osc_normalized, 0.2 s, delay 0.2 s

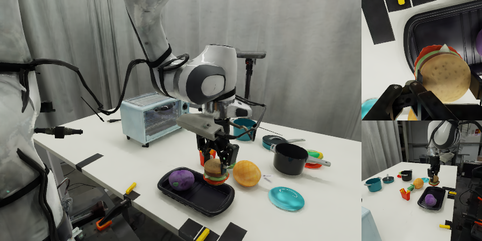R 451 -16 128, -1 -1 -100, -1 100 -1, 62. Camera 40 -375 494, 58 73 -37, 78 -63 -2

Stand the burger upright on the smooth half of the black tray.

[0.003, 0.001, -0.072, 0.000, 0.000, 0.000, 0.52]
